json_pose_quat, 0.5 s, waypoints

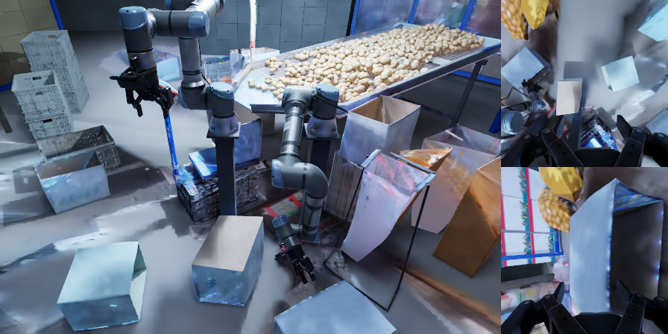R -561 -172 308, -75 -44 -50, 43 27 -86, 87. L -480 421 1073, 0 0 -100, 15 99 0, 88. Camera -1394 69 1517, 82 3 -57, 3 -100 0
{"right": {"position": [-0.561, -0.172, 0.308], "rotation": [0.252, -0.426, -0.755, 0.431], "gripper": 0.087}, "left": {"position": [-0.480, 0.421, 1.073], "rotation": [0.000, 0.074, 0.997, 0.000], "gripper": 0.088}}

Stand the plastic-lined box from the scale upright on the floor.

{"right": {"position": [-0.595, -0.195, 0.242]}}
